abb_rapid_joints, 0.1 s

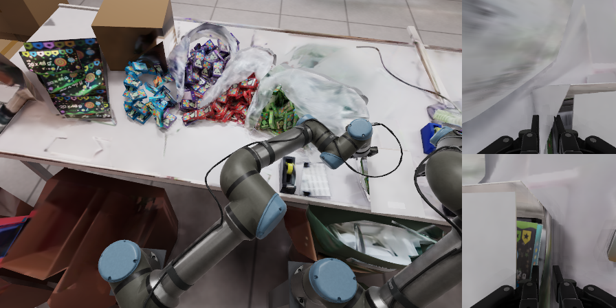R joints -133 -132 -77 -77 115 -52, 472 -774 44, 15 46 -87, 13 -89 -44, 19. L joints -139 -156 -37 -50 84 -50, 524 -541 67, 24 -43 -87, -7 -90 42, 20. Camera -130 -6 1026, 54 2 -84, 8 -100 3
T_ROB_R: MoveAbsJ [-133.2,-131.6,-76.6,-76.5,115.5,-52.5], vmax, fine, tool0;
T_ROB_R: g_MoveTo 19.2;
T_ROB_L: MoveAbsJ [-139.0,-156.2,-36.7,-49.8,83.9,-49.7], vmax, fine, tool0;
T_ROB_L: g_MoveTo 19.7;

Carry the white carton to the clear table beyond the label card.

T_ROB_R: MoveAbsJ [-134.1,-130.8,-73.6,-80.6,115.3,-53.5], vmax, fine, tool0;
T_ROB_R: g_MoveTo 19.8;
T_ROB_L: MoveAbsJ [-138.9,-152.5,-40.2,-50.0,83.8,-49.6], vmax, fine, tool0;
T_ROB_L: g_MoveTo 20.0;
